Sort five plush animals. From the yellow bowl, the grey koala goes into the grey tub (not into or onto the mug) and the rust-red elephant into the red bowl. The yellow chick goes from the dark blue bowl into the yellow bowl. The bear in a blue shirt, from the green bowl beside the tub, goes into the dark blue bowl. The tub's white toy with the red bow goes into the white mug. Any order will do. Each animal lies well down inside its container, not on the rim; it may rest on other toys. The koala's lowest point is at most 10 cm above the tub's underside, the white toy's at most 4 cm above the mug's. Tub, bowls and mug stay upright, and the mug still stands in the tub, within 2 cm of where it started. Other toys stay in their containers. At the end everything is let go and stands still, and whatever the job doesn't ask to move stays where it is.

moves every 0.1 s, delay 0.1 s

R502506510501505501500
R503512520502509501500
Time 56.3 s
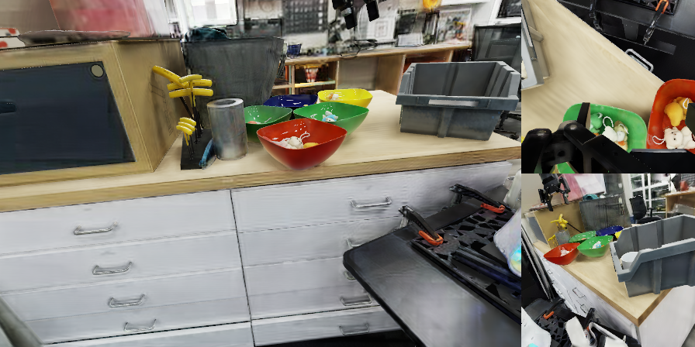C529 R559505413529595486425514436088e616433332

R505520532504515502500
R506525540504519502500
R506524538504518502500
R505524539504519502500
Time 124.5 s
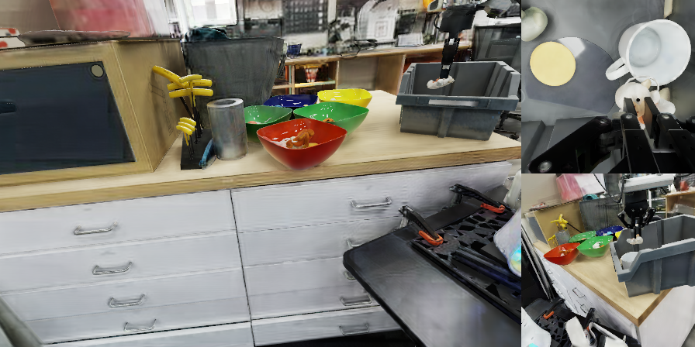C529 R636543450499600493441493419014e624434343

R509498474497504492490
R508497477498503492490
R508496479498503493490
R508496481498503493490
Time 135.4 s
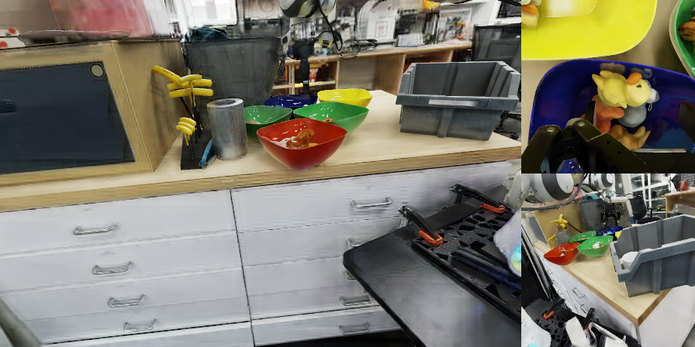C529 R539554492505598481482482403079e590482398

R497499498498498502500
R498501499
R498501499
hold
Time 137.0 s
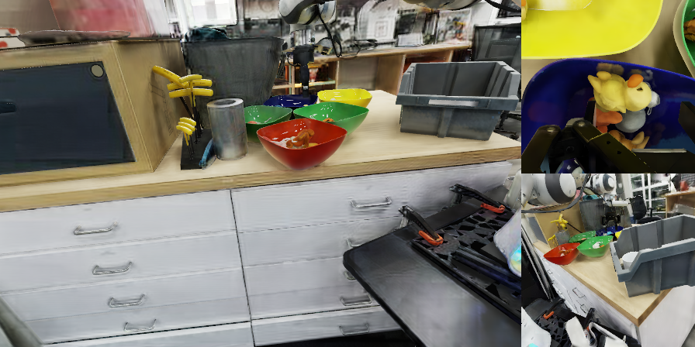C529 R538560491504598478484479403079e590485399

R501520502
R501516502
R501513502
R501513502
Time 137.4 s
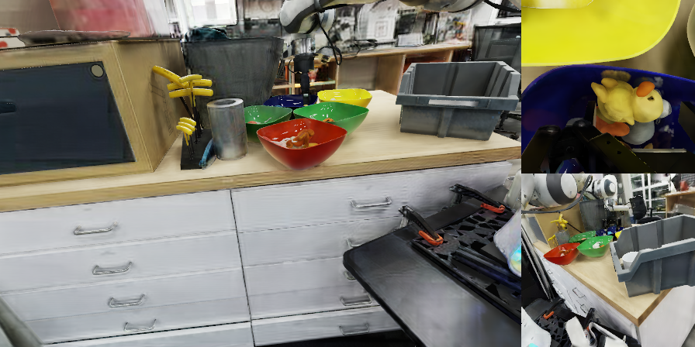C529 R539566491504597478484479404079e590486400

R501514502
R501514502
R501514502
R501511502
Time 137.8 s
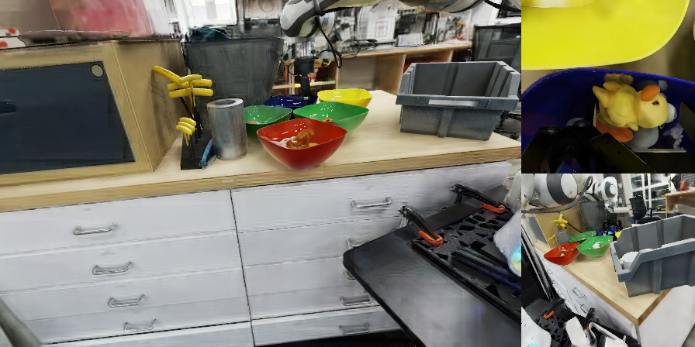C529 R539569491504597478484479404079e590486400

R501508502
R501506502
R501505502
R501504502
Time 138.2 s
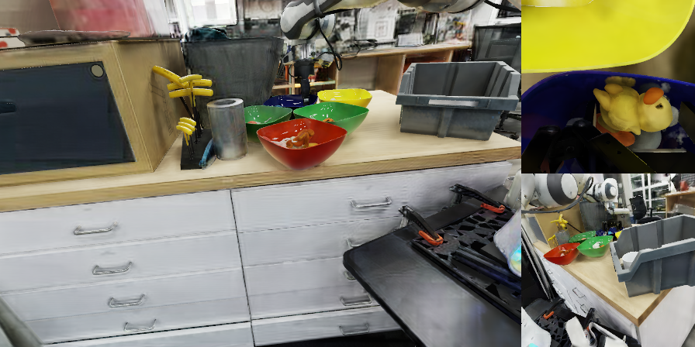C529 R539570491504597478484478404079e590486400

R501504502
R501503501
hold
R502499499
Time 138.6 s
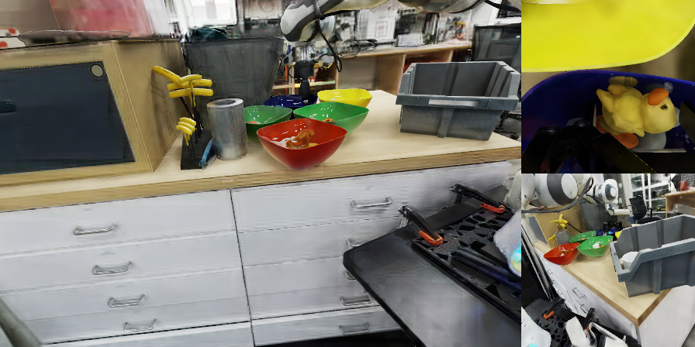C529 R539572491503598479484479403079e590486400

R502497499
R502497499
R502497500
R502499500
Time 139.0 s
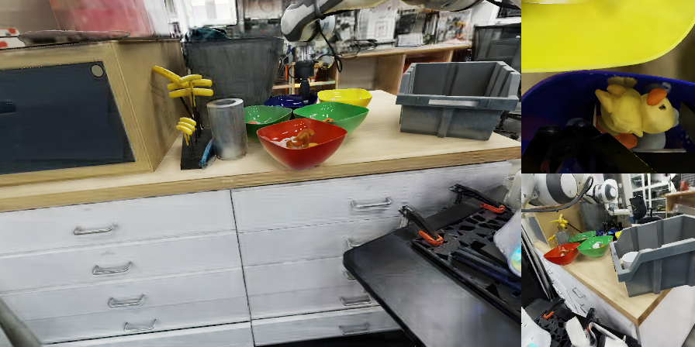C529 R539572491503598479485480403079e590485400

hold
hold
hold
hold
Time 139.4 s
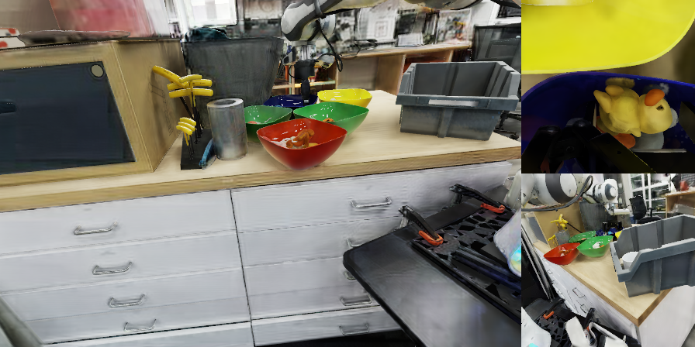C529 R539571491503598479485480403079e591485400

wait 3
R499500501500500500460
R499500501500500500460
R499500501500500500460
R499500501500500500460
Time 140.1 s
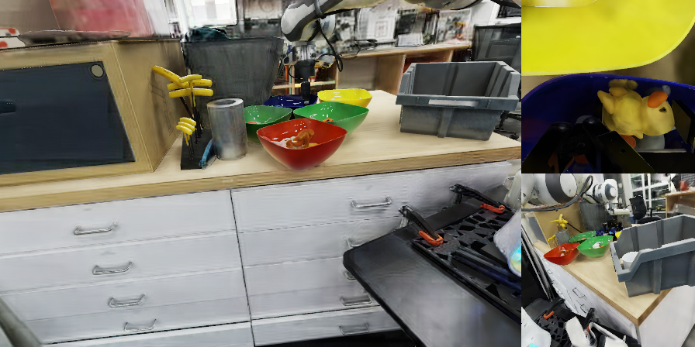C529 R539572491504598479485480403066e591485400

R499500501500500500460
R499500501500500500460
R499500501500500500460
R499500501500500500460
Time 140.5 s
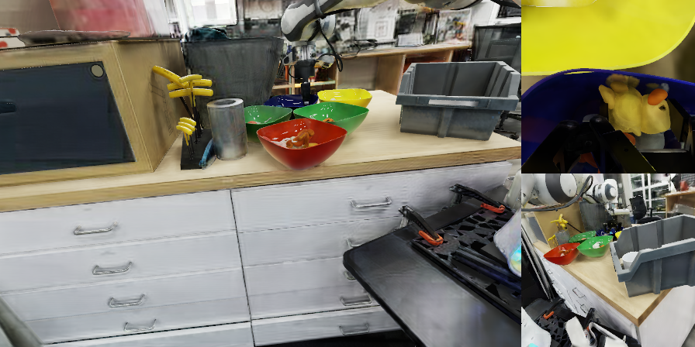C529 R539572491504598479485480403057e591485400

R499500501500500500460
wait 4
R498488500
R497475500
R496455501
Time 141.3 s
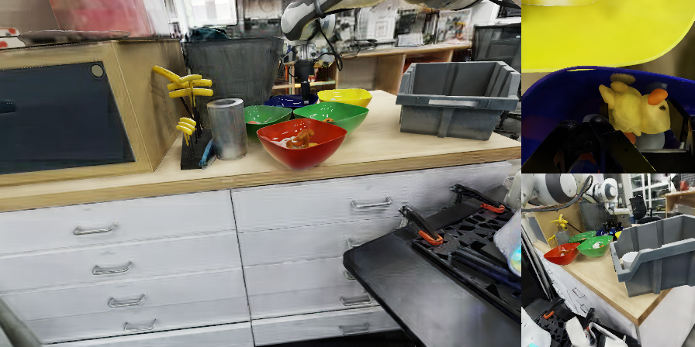C529 R539570492503598480485480403057e590485400

R495441501
R495442501
R495449501
R496470501
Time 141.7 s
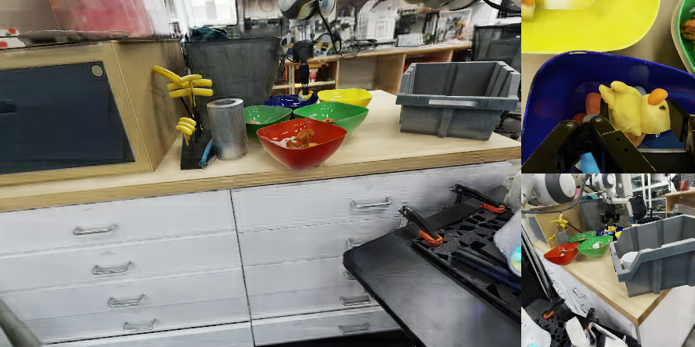C529 R538554492504598479486480403057e589485399

R497489502
R498501502
R499505502
R500503501
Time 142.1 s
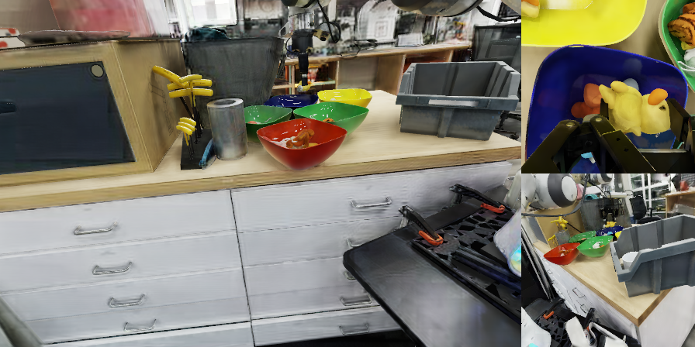C529 R537548492504598480486480403057e588488400

hold
hold
hold
hold
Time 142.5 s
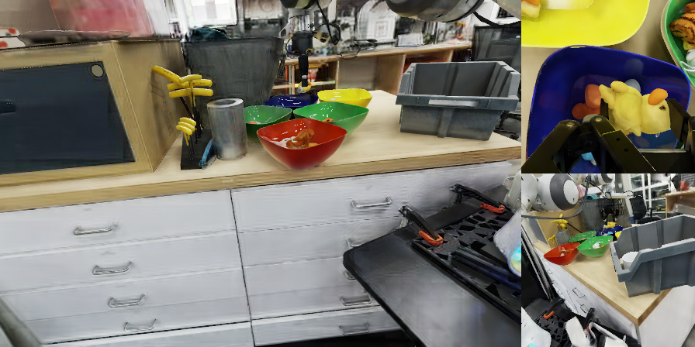C529 R537549492504598479486480403057e588490400

hold
hold
hold
hold
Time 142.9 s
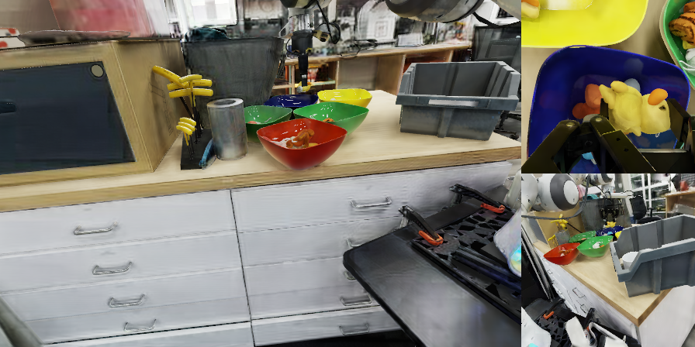C529 R537549492504598479485480403057e588490400

R513496502502500501490
R525492505503500501490
R539490507505500501490
R550487505505499501490
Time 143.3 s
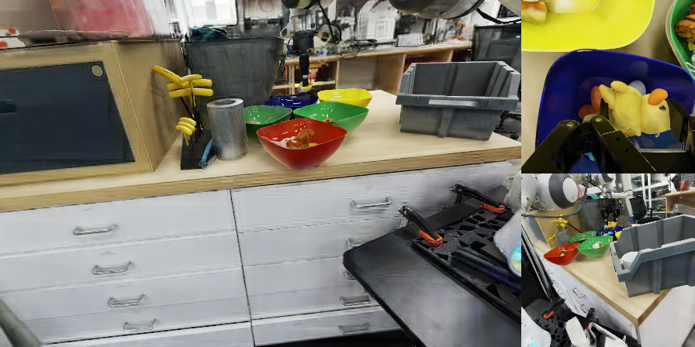C529 R539549495503598482483483403057e589487400

R555487502505498502490
R556494499505497502490
R556501497505497501490
R555506496506497501490
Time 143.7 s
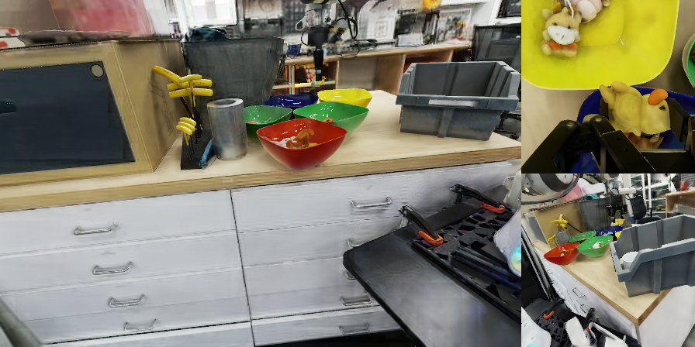C529 R553546500501599488482488402057e597475397

R548519494506497501490
R541530493507497501490
R534535491507497501490
R524527488505497500490
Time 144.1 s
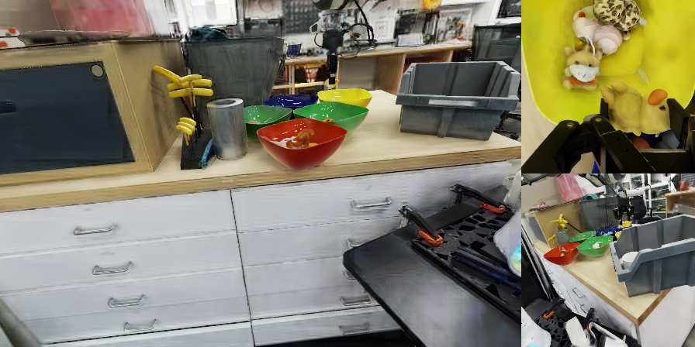C529 R565551503500600494482494402057e603468394

R519524487504497500490
R515519488504497500490
R513518490503497501490
R513515491503497501490
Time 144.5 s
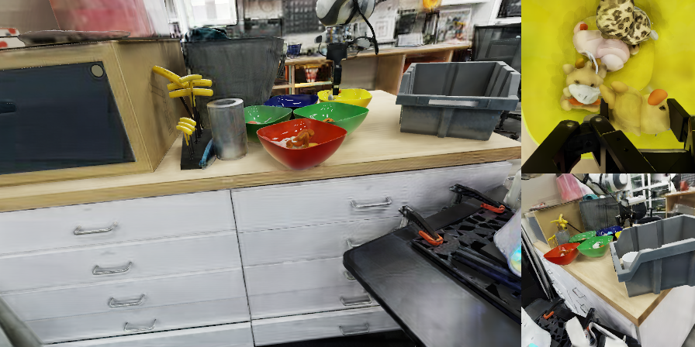C529 R568560502500600497482497402057e605465393

R513513492502498501490
R512510493
R511508493
R509508494502498500490
